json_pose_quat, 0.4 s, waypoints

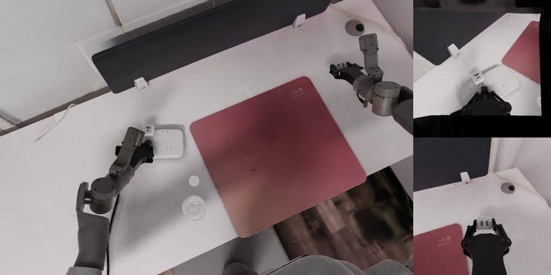R 516 -557 61, 73 -17 -66, -23 -97 0, 43. L 521 108 41, 54 -58 -62, -73 -68 0, 0. Camera 190 53 1038, 27 -11 -96, -39 -92 0
{"right": {"position": [0.516, -0.557, 0.061], "rotation": [0.048, 0.906, -0.105, 0.407], "gripper": 0.043}, "left": {"position": [0.521, 0.108, 0.041], "rotation": [0.175, 0.825, -0.358, 0.402], "gripper": 0.000}}

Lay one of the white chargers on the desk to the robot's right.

{"right": {"position": [0.511, -0.594, 0.029], "rotation": [0.051, 0.906, -0.109, 0.405], "gripper": 0.001}, "left": {"position": [0.521, 0.107, 0.042], "rotation": [0.172, 0.826, -0.358, 0.400]}}
